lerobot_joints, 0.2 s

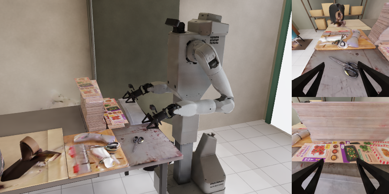R joints 31 -3 -2 126 -3 -27 0, 439 -244 145, 92 -1 -38, -1 -100 0, 89. L joints -32 4 4 -125 3 26 1, 443 251 143, 93 -1 -38, -2 -100 -3, 89. Camera 981 1690 899, -33 -88 -34, -94 35 0
{"right_j1.pos": 31.4, "right_j2.pos": -2.9, "right_j3.pos": -1.9, "right_j4.pos": 125.5, "right_j5.pos": -3.3, "right_j6.pos": -26.6, "right_j7.pos": -0.1, "right_grip.pos": 99, "left_j1.pos": -31.7, "left_j2.pos": 4.5, "left_j3.pos": 3.5, "left_j4.pos": -125.1, "left_j5.pos": 3.5, "left_j6.pos": 25.8, "left_j7.pos": 1.1, "left_grip.pos": 99}

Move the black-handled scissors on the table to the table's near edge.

{"right_j1.pos": 31.4, "right_j2.pos": -2.9, "right_j3.pos": -1.9, "right_j4.pos": 125.5, "right_j5.pos": -3.3, "right_j6.pos": -26.6, "right_j7.pos": -0.1, "right_grip.pos": 99, "left_j1.pos": -31.4, "left_j2.pos": 6.6, "left_j3.pos": 3.8, "left_j4.pos": -124.7, "left_j5.pos": 3.1, "left_j6.pos": 26.4, "left_j7.pos": 3.5, "left_grip.pos": 55}
